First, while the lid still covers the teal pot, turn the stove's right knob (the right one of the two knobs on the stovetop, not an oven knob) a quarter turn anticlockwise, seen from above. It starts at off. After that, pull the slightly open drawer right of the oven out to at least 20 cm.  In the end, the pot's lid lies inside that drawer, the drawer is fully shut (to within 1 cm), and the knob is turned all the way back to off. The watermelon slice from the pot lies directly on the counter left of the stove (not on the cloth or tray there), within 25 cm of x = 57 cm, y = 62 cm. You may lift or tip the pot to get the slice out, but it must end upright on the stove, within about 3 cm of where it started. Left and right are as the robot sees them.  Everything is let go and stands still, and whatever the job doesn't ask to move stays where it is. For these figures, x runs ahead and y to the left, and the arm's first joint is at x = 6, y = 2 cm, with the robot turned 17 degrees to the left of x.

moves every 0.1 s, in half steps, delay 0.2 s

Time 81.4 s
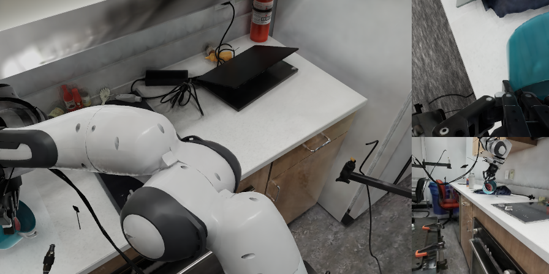C548 R386696344489588453481544588005e498613319

R523530487479506548495
R537524500479506550495
R543518504480506552495
R543504504482506551495
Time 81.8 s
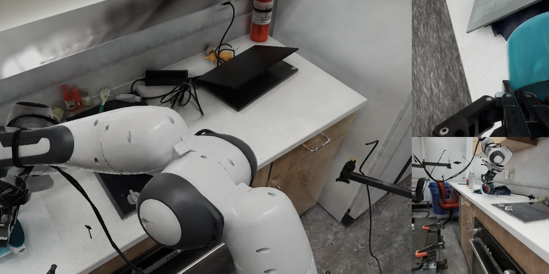C548 R383701340466576444475550583005e504611322

R540492501482506553495
R535484498484504553495
R531480499485504554495
R518480497491502540495
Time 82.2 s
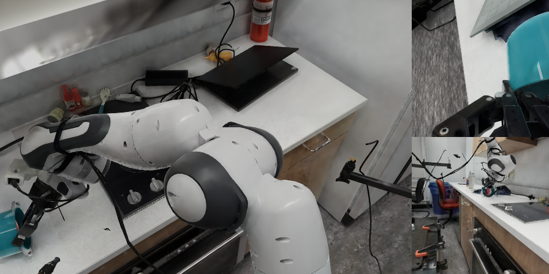C548 R389705342446558439466552578005e514610327

R510478497490502538495
R503472497492500536495
R501468498490500536495
R501470498492498531495
